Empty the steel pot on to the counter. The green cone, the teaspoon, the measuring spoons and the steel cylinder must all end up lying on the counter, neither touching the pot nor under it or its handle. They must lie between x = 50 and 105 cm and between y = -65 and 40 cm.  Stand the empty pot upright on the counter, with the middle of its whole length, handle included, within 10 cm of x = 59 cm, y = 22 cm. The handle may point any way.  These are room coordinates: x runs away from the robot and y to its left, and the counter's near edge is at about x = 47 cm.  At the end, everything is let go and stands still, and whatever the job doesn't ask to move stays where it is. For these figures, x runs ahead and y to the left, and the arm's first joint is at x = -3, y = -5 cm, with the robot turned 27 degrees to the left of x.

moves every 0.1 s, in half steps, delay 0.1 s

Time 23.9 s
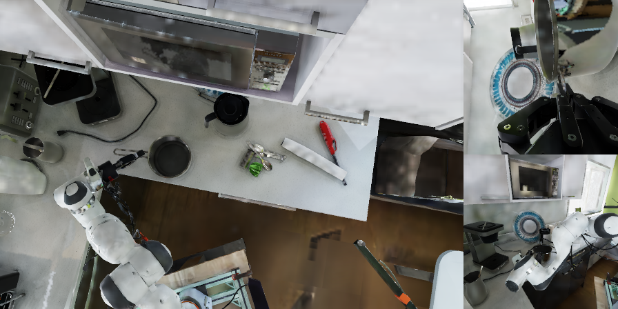C582 R406844298583516553480598502005e425767197

R482508522498492487496
R482506522497492489496
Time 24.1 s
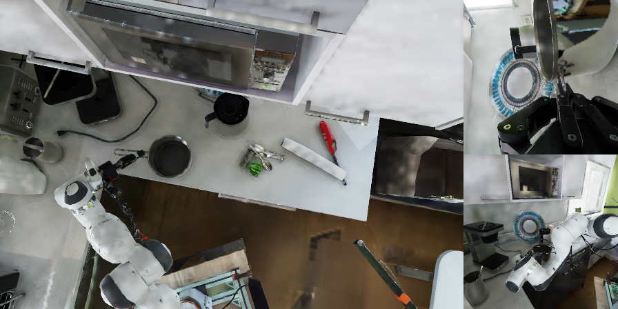C582 R406844298583516553480598502005e425767197

R482504522497492489496
R482504522497492489496
R482504519497492489496
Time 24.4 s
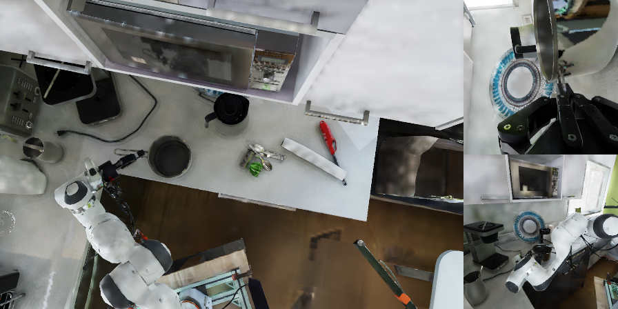C582 R406844298583515554482598501005e424768197

R485504516497494492496
R491504510498496496496
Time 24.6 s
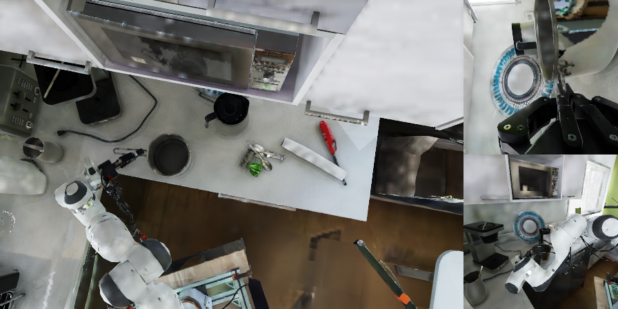C582 R405844300582513555484599501005e423769197

R496502504
hold
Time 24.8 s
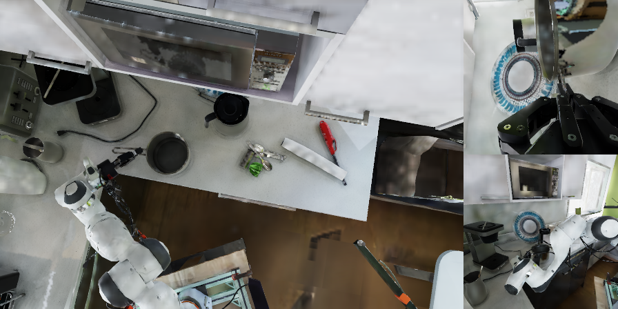C582 R404845300582512556485599500005e423769198

hold
hold
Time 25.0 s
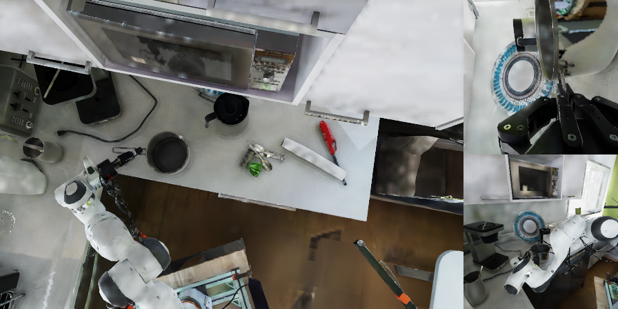C582 R404845301582512556485599500005e423769198

R501502499500500500540
R501502499500500500540
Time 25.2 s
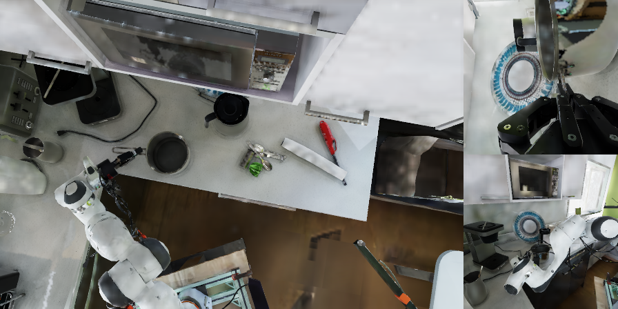C582 R404845301582512556485599500006e423769198

R500502497500500500540
R500502497499500501534
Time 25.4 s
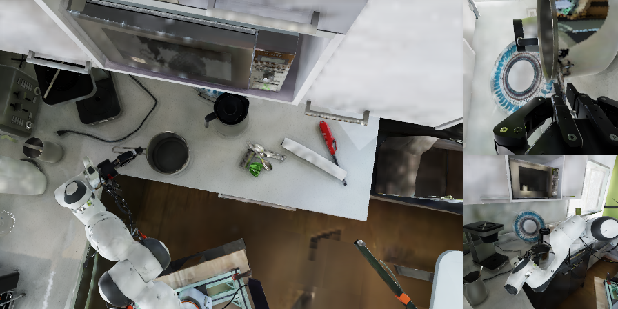C582 R404845301582512556486599500025e422769198

R500500497499500501526
R500500497500500500517
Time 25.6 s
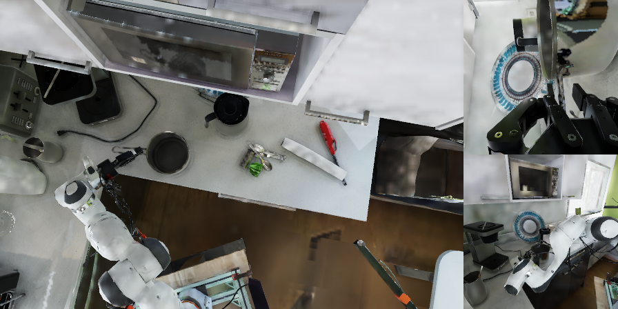C582 R404845301582512556486599500042e422769198

R500500497500500500508
hold
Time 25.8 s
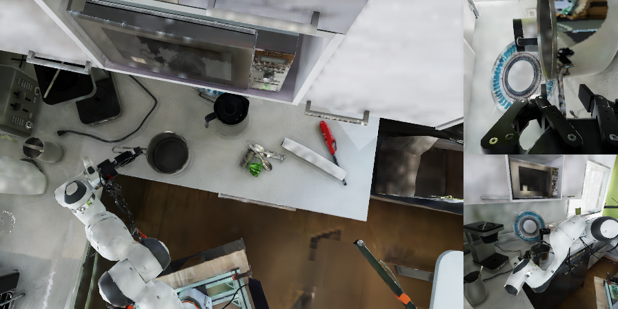C582 R404845300582512556486599500051e422769198

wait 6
R492498482
R483496462
R471490437
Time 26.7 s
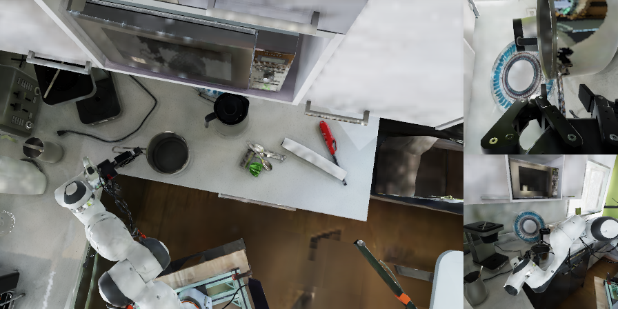C582 R403845300582512557486599500050e422769198

R464480415
R471474422
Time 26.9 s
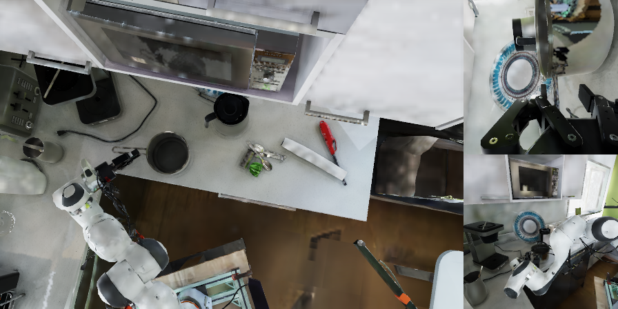C582 R400846297582512557486599498050e421769197

R474446422
R480422424
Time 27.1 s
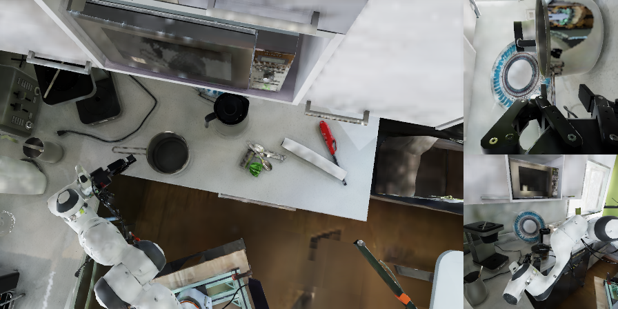C582 R396844290581512557487599498050e419767194

R490408440
R500402453
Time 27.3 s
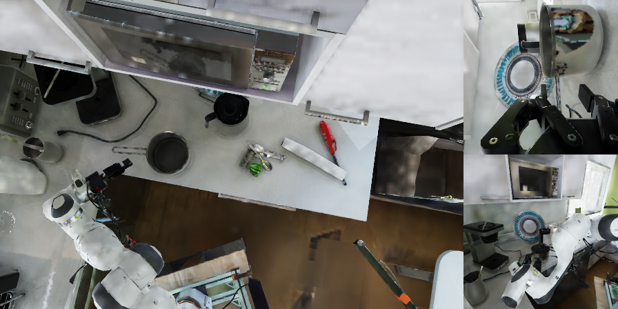C582 R394839286582512557486599499050e419764192

R509426470
R516454480
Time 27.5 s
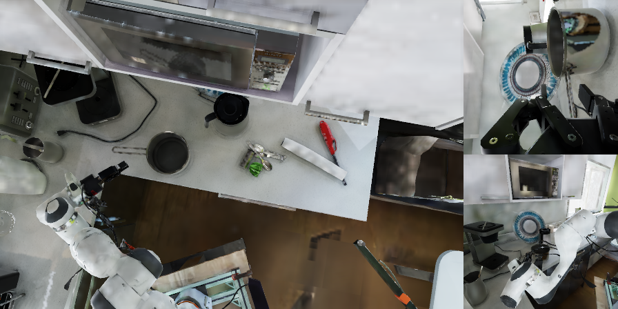C582 R393832285581512557485599500050e420761189

R516478485
R514494488
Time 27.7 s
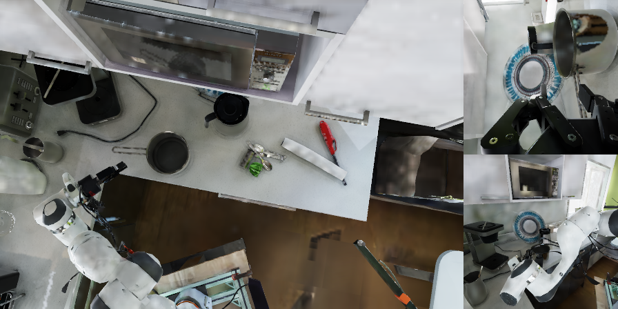C582 R393830284581512557485599501050e420760187

R514496488
R514494491
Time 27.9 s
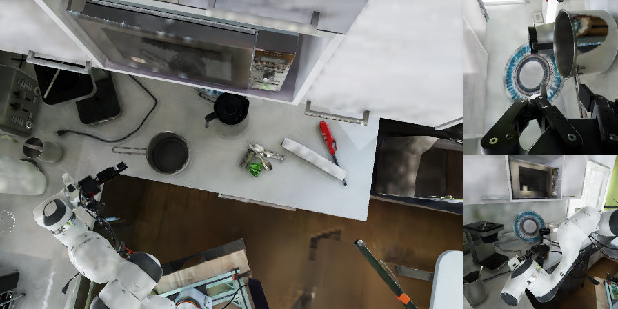C582 R393831284581512557486599500050e420760187

R512492492
R510492495
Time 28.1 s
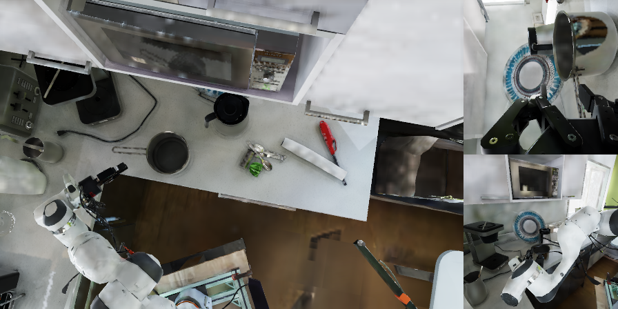C582 R394830283582512556486599500050e420759187

R507494495
R503496497
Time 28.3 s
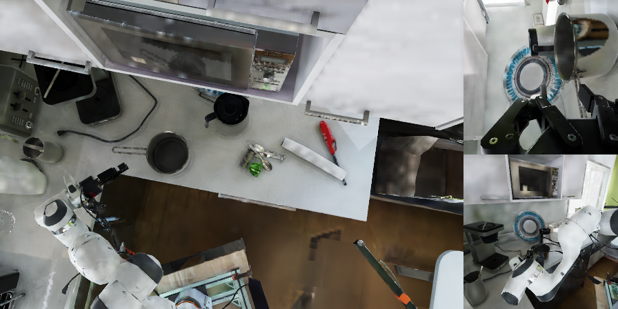C582 R395830283582512556486599500050e421759187

hold
hold
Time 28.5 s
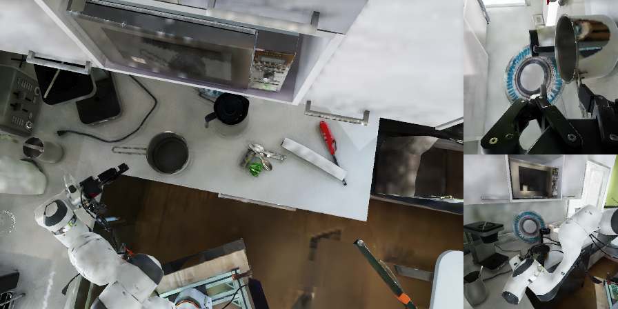C582 R395829283582512556486599500050e421758186

hold
hold
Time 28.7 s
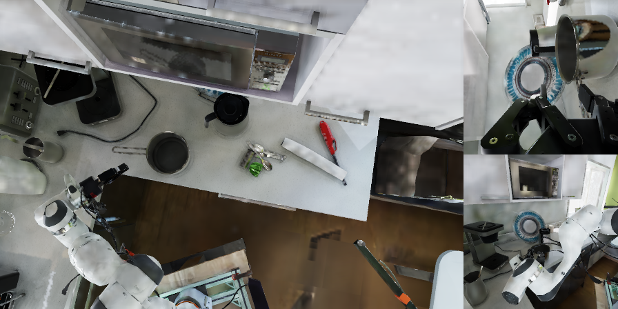C582 R395829282582512556486599500050e421758186

hold
hold
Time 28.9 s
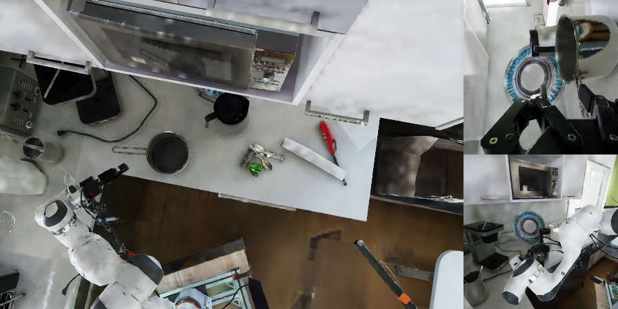C582 R395829282582512556486599500050e421758186

hold
hold
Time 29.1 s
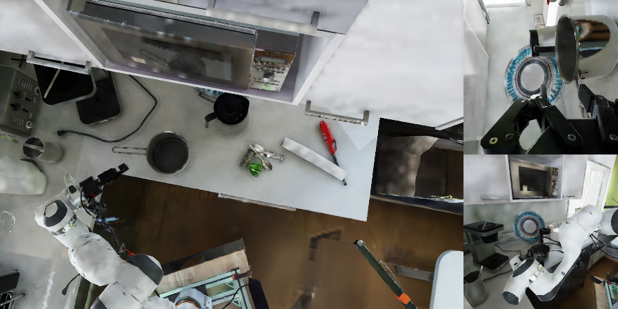C582 R395829282582512556486599500050e421758186

hold
hold
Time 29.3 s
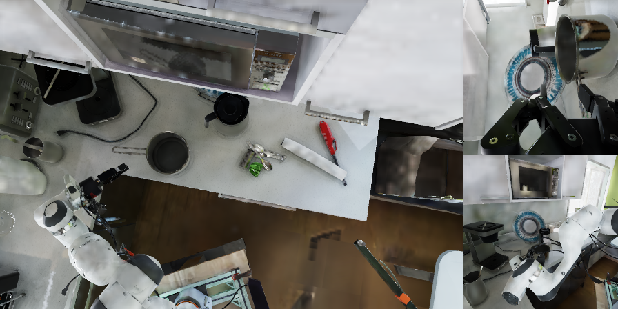C582 R395829282582512556486599500050e421758186

hold
hold
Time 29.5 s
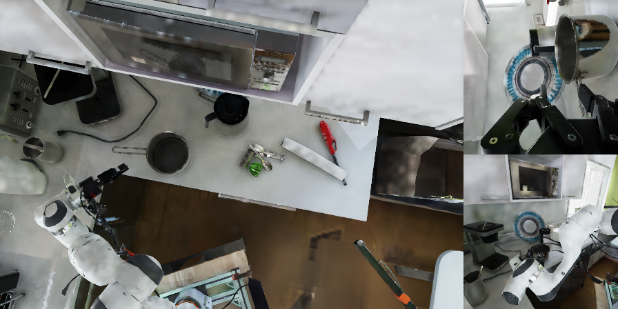C582 R395829282582512556486599500050e421758186

hold
hold
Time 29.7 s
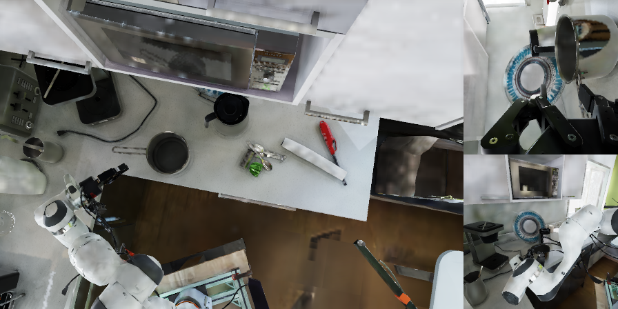C582 R395829282582512556486599500050e421758186

done
